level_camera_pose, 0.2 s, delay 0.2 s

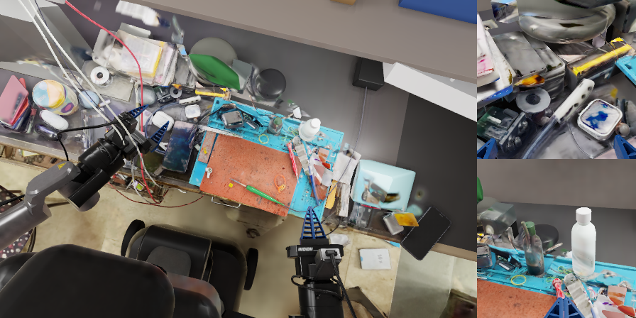R 172 766 -34, -3 27 96, 100 3 2, 0. L -226 886 224, 58 36 73, 78 -1 -62, 71. Camera 942, 1 99 12, 100 -1 0
R543691242497527596600503502000 L444721306558536573578499438071

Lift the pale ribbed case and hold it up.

L442724303554544572580499440076
